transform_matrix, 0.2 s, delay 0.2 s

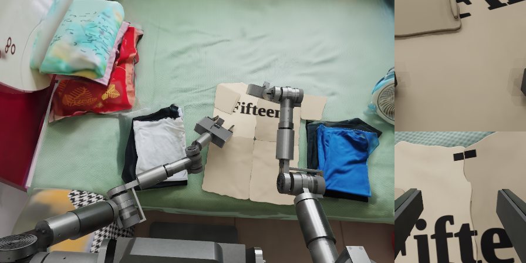R 776 -286 91, 55 0 -84, -21 -97 -14, 49. L 656 -127 15, 71 -46 -53, -54 -84 0, 80. Camera 42 -40 1194, 43 3 -90, 6 -100 -1
right matrix: 0.812 -0.209 0.546 0.776 -0.249 -0.968 0.000 -0.286 0.528 -0.136 -0.838 0.091; gripper: 0.049
left matrix: 0.450 -0.539 0.712 0.656 -0.286 -0.842 -0.457 -0.127 0.846 0.002 -0.533 0.015; gripper: 0.080

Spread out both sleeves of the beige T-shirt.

right matrix: 0.775 -0.300 0.556 0.771 -0.388 -0.921 0.043 -0.194 0.499 -0.249 -0.830 0.079; gripper: 0.050
